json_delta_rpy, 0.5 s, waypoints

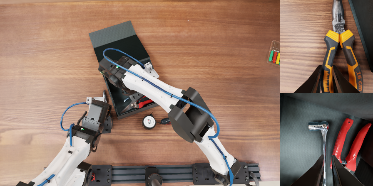R 312 47 45, 10 -26 -96, -83 -56 6, 13. L 207 199 17, 41 0 -91, -1 -100 0, 18. Camera 30 57 935, 29 -2 -96, -2 -100 1

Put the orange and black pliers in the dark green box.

{"right": {"position": {"x": 11.1, "y": -29.8, "z": 90.5}, "rotation": {"roll": 1.4, "pitch": -3.0, "yaw": 4.7}, "grip": 0.26}, "left": {"position": {"x": 0.4, "y": 0.9, "z": 2.9}, "rotation": {"roll": 0.1, "pitch": 0.2, "yaw": 0.5}, "grip": 0.00}}
